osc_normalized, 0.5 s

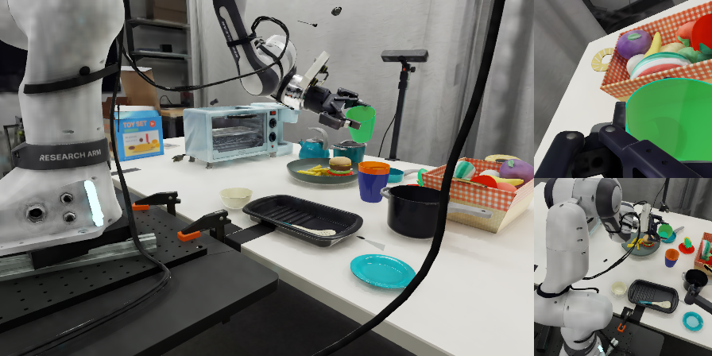R 660 -142 209, 39 -87 -32, -85 -20 -49, 78. Camera -133 -615 296, 66 70 -28, 73 -68 0

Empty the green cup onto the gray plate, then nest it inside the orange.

[-0.103, -0.274, -0.105, -0.174, 0.487, 0.035, 0.14]
